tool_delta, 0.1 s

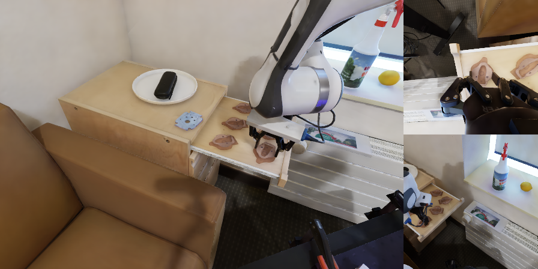R 232 506 488, 0 100 0, -85 0 53, 62. Camera 492, 3 68 73, 100 -5 0

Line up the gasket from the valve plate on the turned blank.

R500502507500501501483
